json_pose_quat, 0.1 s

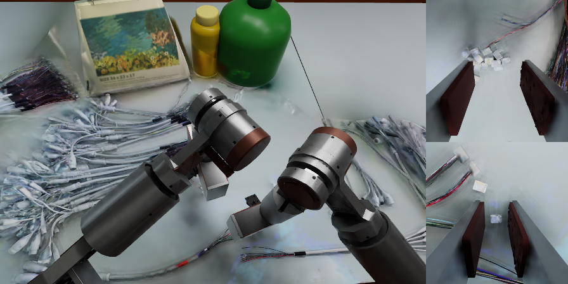R 383 -45 17, 0 1 -100, 31 -95 0, 17. L 500 73 42, 0 0 -100, 97 25 0, 36. Camera 303 87 587, 49 -7 -87, -6 -100 4
{"right": {"position": [0.383, -0.045, 0.017], "rotation": [0.003, -0.987, -0.158, -0.002], "gripper": 0.017}, "left": {"position": [0.500, 0.073, 0.042], "rotation": [0.001, -0.610, -0.792, -0.002], "gripper": 0.036}}

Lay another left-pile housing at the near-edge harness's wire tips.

{"right": {"rotation": [0.002, -0.987, -0.159, -0.002], "gripper": 0.022}}
